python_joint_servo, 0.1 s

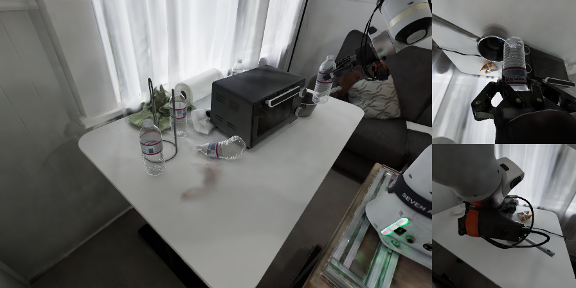R joints -30 5 -25 -134 68 130 -125, 413 -368 227, 66 22 -72, -34 94 -2, 55. Camera 135 572 530, 52 -57 -63, -69 -72 7
arm.servo_j([-0.531, 0.085, -0.437, -2.338, 1.189, 2.268, -2.183])
arm.gripper.move(0.055)

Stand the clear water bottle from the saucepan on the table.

arm.servo_j([-0.543, -0.096, -0.451, -2.558, 1.381, 2.424, -2.247])
arm.gripper.move(0.014)
